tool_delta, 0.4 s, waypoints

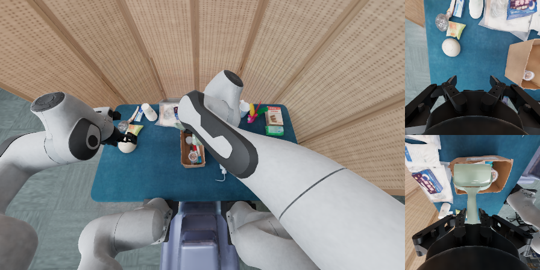R -73 546 259, -50 87 -5, 4 -3 -100, 33. L -362 575 183, 0 100 0, 99 0 11, 85. Camera 865, 1 93 37, 100 -1 0

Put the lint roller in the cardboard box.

R473499504500493493467 L500500500500500500499
